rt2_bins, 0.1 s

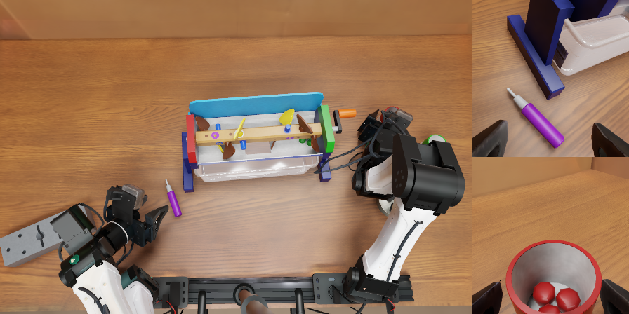R 438 -401 51, 82 -51 -27, -53 -85 -1, 73. L 194 227 123, 66 -50 -56, -45 -86 24, 59. Camera 29 40 917, 33 -1 -94, -2 -100 1

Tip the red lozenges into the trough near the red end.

0 128 128 128 128 128 128 65 128 128 128 128 128 128 96
